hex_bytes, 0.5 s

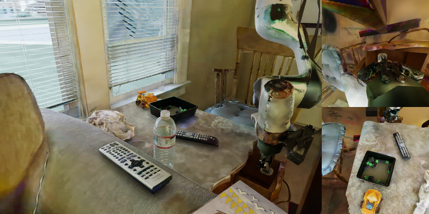R 384 503 633, 22 95 23, -63 32 -71, 6. Camera 449, 1 40 92, 100 -2 0

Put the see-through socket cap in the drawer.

8068659F5800800800FFF
